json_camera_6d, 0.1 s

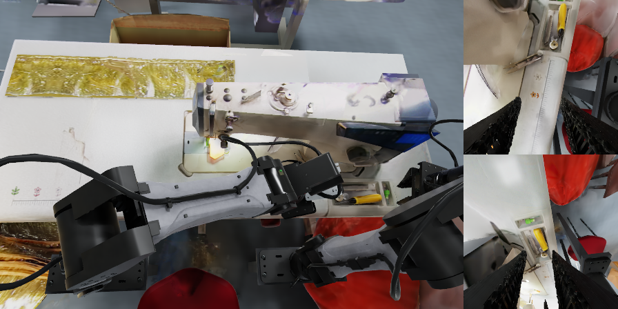R 403 94 687, -20 29 94, -24 91 -33, 42. L 152 82 671, 37 12 92, 22 95 -21, 63. Camera 723, 9 -36 -93
{"right": {"position": [0.403, 0.094, 0.687], "rotation": [0.950, 0.291, 0.113, -0.240, 0.911, -0.334], "gripper": 0.042}, "left": {"position": [0.152, 0.082, 0.671], "rotation": [0.905, -0.277, -0.324, 0.218, 0.954, -0.206], "gripper": 0.063}}

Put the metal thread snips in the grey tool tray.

{"right": {"position": [0.364, 0.079, 0.690], "rotation": [0.889, 0.437, 0.133, -0.390, 0.877, -0.280], "gripper": 0.043}, "left": {"position": [0.104, 0.081, 0.655], "rotation": [0.885, -0.383, -0.265, 0.316, 0.911, -0.264], "gripper": 0.064}}
